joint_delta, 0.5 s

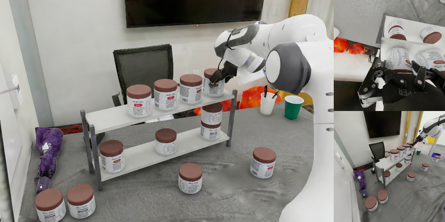R joints -15 32 4 -85 28 144 -52, 815 -126 331, 54 19 -82, -33 94 0, 86. Camera -259 433 843, 84 -26 -48, -29 -96 0

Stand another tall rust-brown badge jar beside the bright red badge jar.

R497440492452504482496460
